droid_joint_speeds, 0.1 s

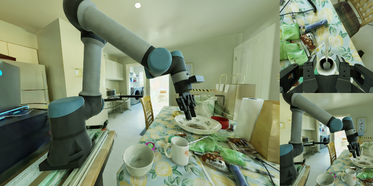R joints -189 -82 118 -138 -102 44, 530 -4 248, 16 -24 -96, -81 -58 0, 42. Camera 283 -378 388, 5 99 -9, 100 -6 -3

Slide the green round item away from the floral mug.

[0.27, 0.49, -0.11, -0.04, 0.33, -0.76, 0.51]
